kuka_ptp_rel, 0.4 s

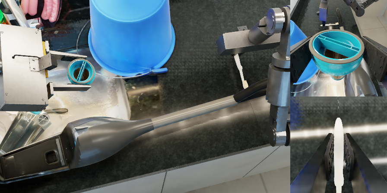R joints 146 -84 -84 -83 -1 123 -4, 583 -382 203, 28 -2 -96, -8 -100 0, 12. L joints -147 -84 120 -109 -79 93 19, 474 77 499, -1 -84 -55, -99 7 -9, 59. Camera 78 32 1266, 37 -9 -92, -24 -97 0

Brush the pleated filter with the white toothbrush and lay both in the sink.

R: PTP_REL {A1 -0.21, A2 0.78, A3 -3.29, A4 -1.92, A5 2.72, A6 -3.47, A7 -0.27}
R: GRIP(0.0)
L: GRIP(18.1)
